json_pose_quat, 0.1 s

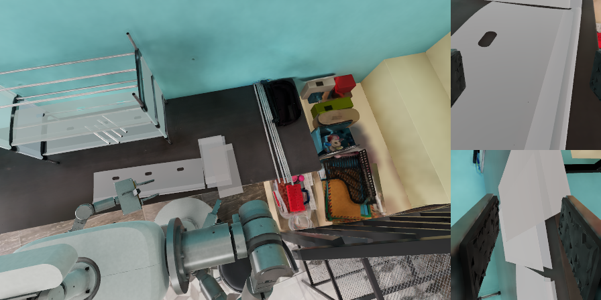R 127 -288 54, 79 -52 -34, -28 18 -94, 34. L 271 24 85, 20 -90 -39, -98 -22 0, 70. Camera 70 -319 1260, 27 -5 -96, -20 -98 0
{"right": {"position": [0.127, -0.288, 0.054], "rotation": [0.273, -0.390, 0.719, -0.507], "gripper": 0.034}, "left": {"position": [0.271, 0.024, 0.085], "rotation": [0.344, 0.652, -0.522, 0.430], "gripper": 0.070}}

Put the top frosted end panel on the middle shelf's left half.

{"right": {"position": [0.127, -0.289, 0.048], "rotation": [0.278, -0.385, 0.713, -0.515]}, "left": {"position": [0.270, 0.026, 0.082], "rotation": [0.344, 0.653, -0.522, 0.428]}}
